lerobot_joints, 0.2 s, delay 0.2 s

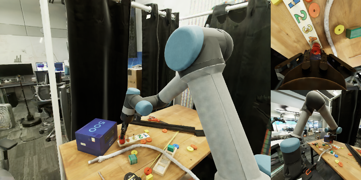R joints -194 -62 105 -141 -77 120, 645 38 67, 18 19 -96, -73 69 0, 33. Camera 54 478 541, 70 -67 -25, -69 -72 -2
{"j1.pos": -193.8, "j2.pos": -62.0, "j3.pos": 105.1, "j4.pos": -140.9, "j5.pos": -76.9, "j6.pos": 120.4, "grip.pos": 39}

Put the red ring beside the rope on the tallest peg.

{"j1.pos": -193.8, "j2.pos": -62.0, "j3.pos": 105.2, "j4.pos": -140.9, "j5.pos": -76.9, "j6.pos": 120.4, "grip.pos": 55}
